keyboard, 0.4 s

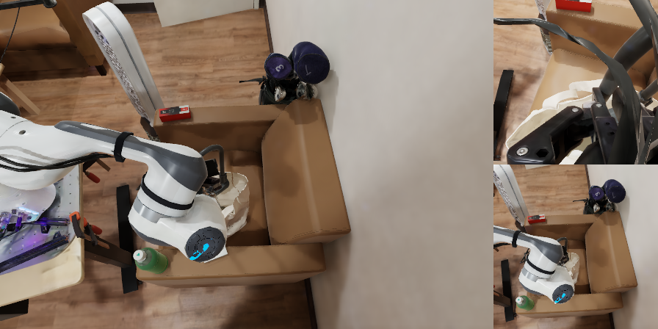R -147 732 321, -23 71 67, 95 0 31, 15. Camera 1054, 0 89 45, 100 0 0

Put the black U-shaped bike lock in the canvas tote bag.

> d1 f53 s1 x15
